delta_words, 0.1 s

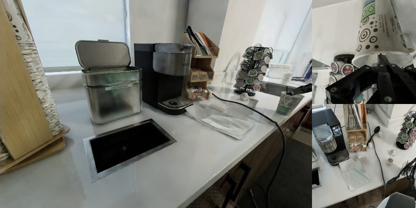R 719 205 625, -23 68 70, -95 -1 -31, 2. Camera 316, 2 42 91, 100 -4 0

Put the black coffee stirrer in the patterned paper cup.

R left 1 up 3 near 1 tipaway 0 open 14
